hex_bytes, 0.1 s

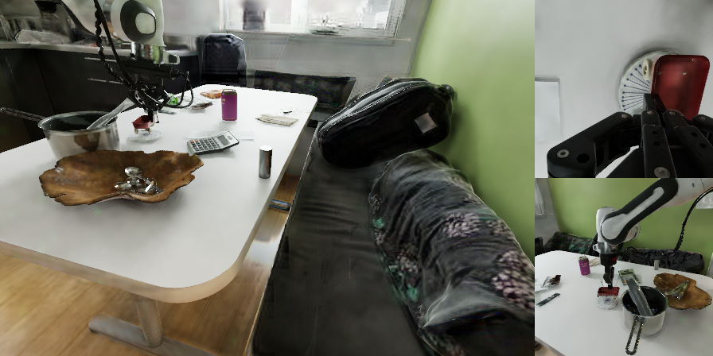R -361 262 832, -10 99 -3, -99 -10 -10, 3. Camera 331, 3 49 87, 100 -6 0

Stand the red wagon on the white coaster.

800800800800800800FFF
